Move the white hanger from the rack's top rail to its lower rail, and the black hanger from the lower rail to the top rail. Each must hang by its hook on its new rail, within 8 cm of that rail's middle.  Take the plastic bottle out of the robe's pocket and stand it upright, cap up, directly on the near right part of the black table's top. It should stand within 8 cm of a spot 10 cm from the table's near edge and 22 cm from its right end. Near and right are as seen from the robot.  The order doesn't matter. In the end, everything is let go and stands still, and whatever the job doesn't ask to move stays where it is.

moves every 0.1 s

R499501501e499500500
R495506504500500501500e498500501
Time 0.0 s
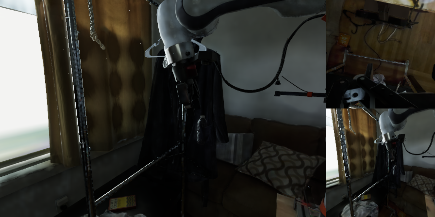C510 R528531379526596495459506409089e621467342

R490512509499500503500e495500503
R483521516499499505500e491501506
R478529524498499506500e488501508
R474537531497499508500e485502511
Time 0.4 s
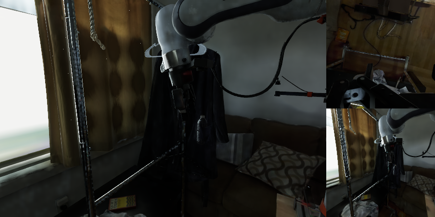C510 R524537384522597495459505409089e619467344

R471544537496499510500e482503514
R469550542496499511500e480503517
R469554546497499512500e479504519
R470558551498499513500e479505522
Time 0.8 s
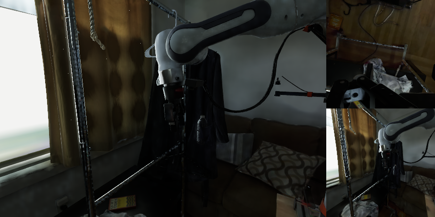C510 R515552396512599493459499409089e613468349

R473561555499500515500e479506524
R477564559500500516500e480508526
R483566563501501516500e481509529
R489566566502502516500e482510532
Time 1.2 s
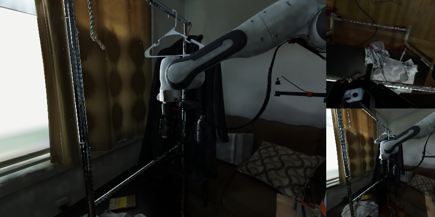C510 R508571414497600494458493409089e607471357

R496566568503503516500e484512535
R502566568505503515500e486514537
R509565567507504515500e488515538
R517564566508505514500e491516539
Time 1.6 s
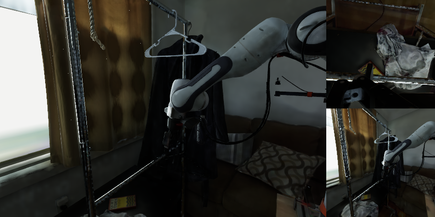C510 R510592436482598500455492411089e603475368

R525561563510505513500e494517539
R533558561511506511500e496518539
R539554557512506510500e499519538
R544549553513507508500e502519537
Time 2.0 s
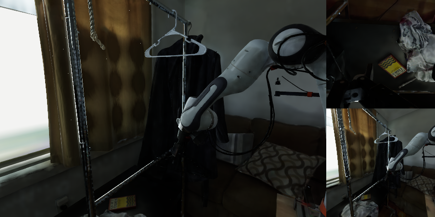C510 R520610455472595513449497414089e601480379

R549545548514507507500e504520536
R552541542514507505500e507520535
R555537535514506503500e508519533
R555532530513506502500e510519530
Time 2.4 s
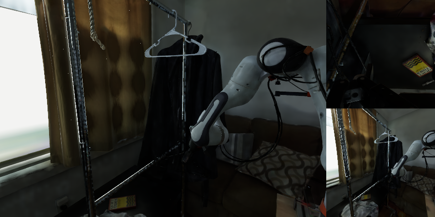C510 R537624468470591528441506419089e602486390

R553527524513505501500e510518527
R550522520512505500500e510517524
R546518516511505499500e510515521
R540514512509504498500e510513518
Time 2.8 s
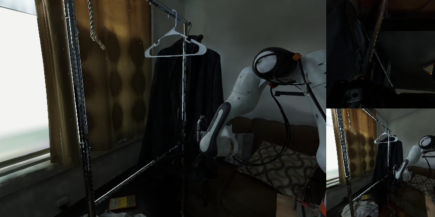C510 R552631474473587540436514425089e605491397

R533510509508503498500e509511515
R526507507507501498500e508508511
R518504504505501499500e506506508
R511501502503500499500e505503504
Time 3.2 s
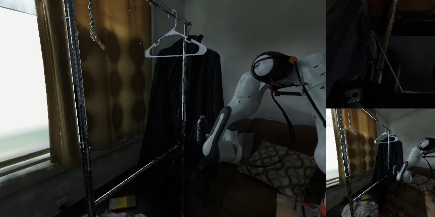C510 R560634475475586545434519428089e606494400

R505498502
R503497502
R502496502
R502496502
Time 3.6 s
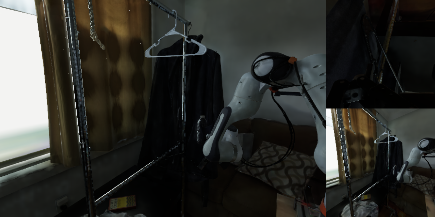C510 R560634476475585546434520427089e607494401

R503497502
R502498501
hold
hold
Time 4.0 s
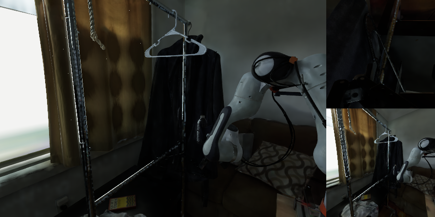C510 R561634476475585547434521427089e607494401

hold
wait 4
R491502511502501498500
R481504522504501496500
R475505527504501495500
